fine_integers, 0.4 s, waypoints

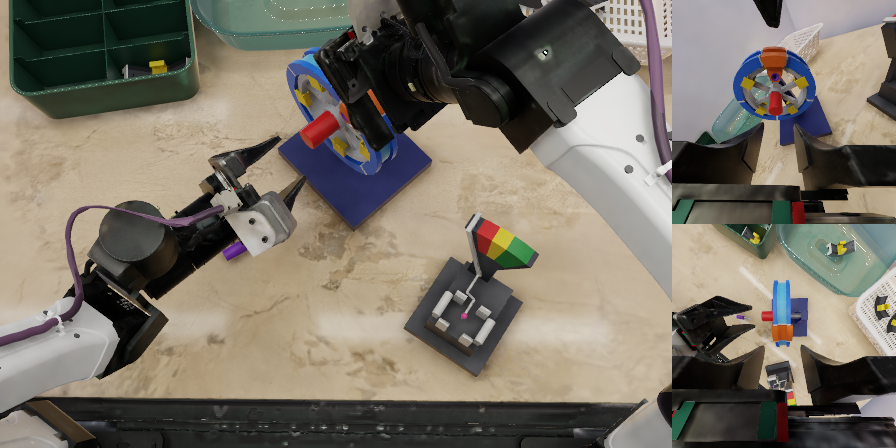R 331 -33 266, 47 44 -77, 68 -73 -1, 60. L 309 64 162, 66 -75 -4, -67 -56 -49, 47. Camera -2 -2 848, 33 1 -94, 1 -100 -1
33138,-3302,26579,-25461,-9972,-9242,5993,30925,6431,16249,16310,-13346,20028,4718

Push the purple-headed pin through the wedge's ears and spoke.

32096,-4199,28811,-25378,-9980,-9442,5958,26291,11295,9485,18288,-13938,14373,4758
